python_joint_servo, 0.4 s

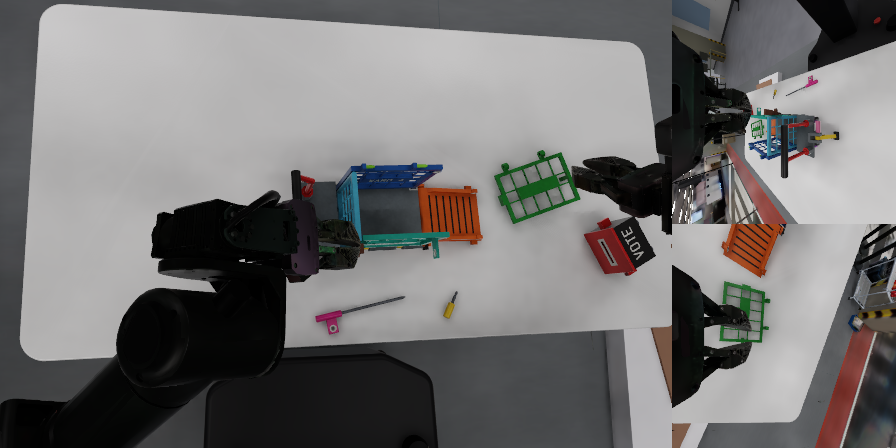R joints -28 -59 28 -95 -51 59 8, 525 -399 88, 50 12 -86, 38 -92 9, 23. L joints -20 35 -23 -133 169 -58 84, 369 57 228, 3 -71 -71, 100 4 0, 0. Camera 300 194 843, 15 -18 -97, -3 -98 18
right.servo_j([-0.497, -1.028, 0.490, -1.659, -0.884, 1.030, 0.139])
right.gripper.move(0.023)
left.servo_j([-0.356, 0.614, -0.395, -2.326, 2.945, -1.013, 1.474])
left.gripper.move(0.000)

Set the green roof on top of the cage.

right.servo_j([-0.498, -0.998, 0.497, -1.612, -0.869, 1.028, 0.114])
